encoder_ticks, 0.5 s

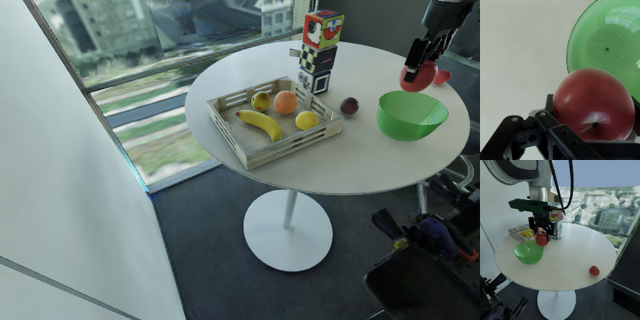R joints -7 0 -6 -136 2 134 -22, 471 -104 133, -5 3 -100, -15 99 4, 72. Camera 162 535 449, 63 -26 -73, -45 -89 -7
1963,2044,1985,499,2074,3568,1802,72

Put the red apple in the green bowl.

1979,1932,2016,326,2045,3664,1881,31
